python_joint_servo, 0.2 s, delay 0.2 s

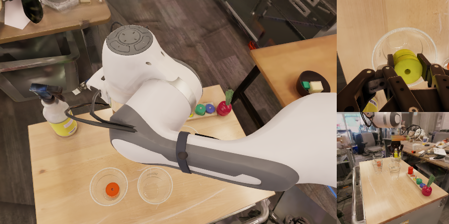R joints -2 43 15 -76 -11 117 -45, 727 105 117, 0 0 -100, -86 51 0, 37. Camera 545 269 704, 21 -43 -87, -70 -69 17
arm.servo_j([-0.042, 0.745, 0.255, -1.322, -0.184, 2.033, -0.785])
arm.gripper.move(0.037)

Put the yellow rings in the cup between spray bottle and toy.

arm.servo_j([-0.038, 0.784, 0.247, -1.346, -0.193, 2.094, -0.777])
arm.gripper.move(0.000)
